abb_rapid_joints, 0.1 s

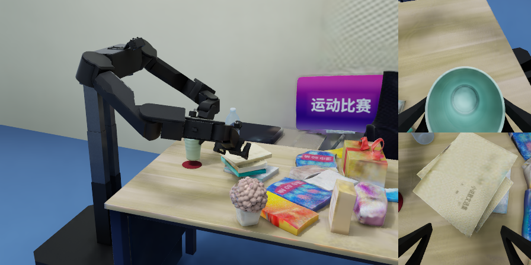R joints -65 22 71 -48 -53 55 36, 568 -78 123, 11 61 -79, 98 -18 0, 99. L joints 45 -33 -63 92 52 -54 -44, 343 28 118, -17 -68 -71, -97 24 -1, 78. Camera 977 -1674 820, -31 88 -34, 94 34 0
T_ROB_R: MoveAbsJ [-64.9,21.9,71.1,-47.7,-53.3,55.2,35.5], vmax, fine, tool0;
T_ROB_R: g_MoveTo 99.0;
T_ROB_L: MoveAbsJ [44.7,-33.4,-62.5,91.5,52.4,-54.4,-43.9], vmax, fine, tool0;
T_ROB_L: g_MoveTo 78.0;

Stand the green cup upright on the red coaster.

T_ROB_R: g_MoveTo 99.9;
T_ROB_L: MoveAbsJ [43.6,-32.0,-62.9,90.0,49.8,-55.0,-42.1], vmax, fine, tool0;
T_ROB_L: g_MoveTo 71.7;
